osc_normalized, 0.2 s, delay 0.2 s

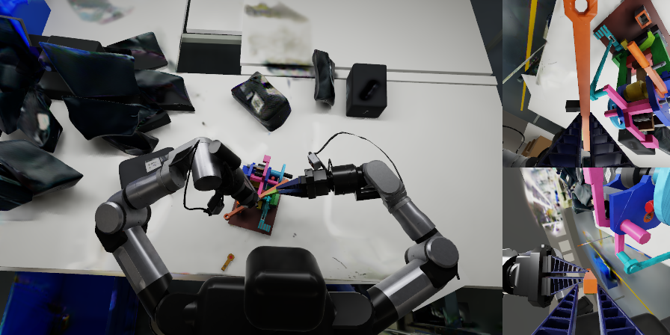R 362 -46 370, -5 97 -23, -20 -24 -95, 24. L 334 24 366, -5 -45 -89, 82 49 -30, 11. Camera 55 48 1298, 38 0 -93, 4 -100 2

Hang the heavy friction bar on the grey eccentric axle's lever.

[-0.002, 0.032, -0.006, 0.000, 0.000, 0.000, 0.51, 0.000, 0.000, 0.000, 0.000, 0.000, 0.000, 1.00]
